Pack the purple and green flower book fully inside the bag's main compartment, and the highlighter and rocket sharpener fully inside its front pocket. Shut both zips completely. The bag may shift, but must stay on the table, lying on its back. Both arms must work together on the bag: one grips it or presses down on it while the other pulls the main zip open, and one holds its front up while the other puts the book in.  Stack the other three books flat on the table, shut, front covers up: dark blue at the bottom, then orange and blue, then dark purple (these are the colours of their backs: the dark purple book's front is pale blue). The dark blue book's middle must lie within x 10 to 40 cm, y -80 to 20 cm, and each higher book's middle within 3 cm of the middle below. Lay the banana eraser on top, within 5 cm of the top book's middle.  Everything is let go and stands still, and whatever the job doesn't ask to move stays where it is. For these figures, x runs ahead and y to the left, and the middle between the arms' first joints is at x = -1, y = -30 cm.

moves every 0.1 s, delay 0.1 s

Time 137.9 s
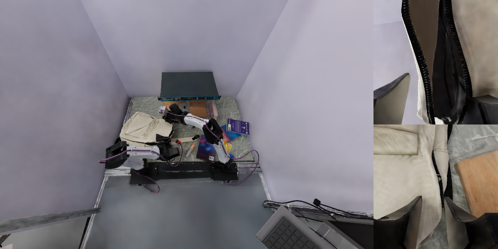C559 R459716392425558532526482595029 L450707346478529593505596471055

R533459480502508505521
R537461476501511507514
R537462477501515508500 L500498500500500494500
R537465479501518509500 L499497499500500488500
R538469479501520508500 L499495499500500484500
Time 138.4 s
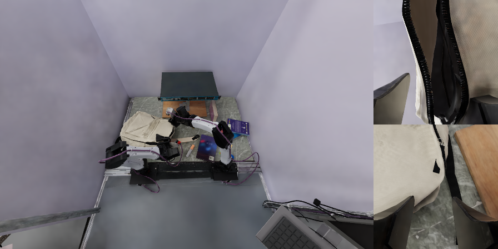C559 R475712384429559539536483592050 L450707346478530593506595471055

R536470480501519510500 L499497499499500481500
R532464482503519512500 L499501499497500482500
R529458485505519514500 L499505499495500483500
R530458491506519515512 L499506499495500482500
R532462496507519515512 L499506500495501482500
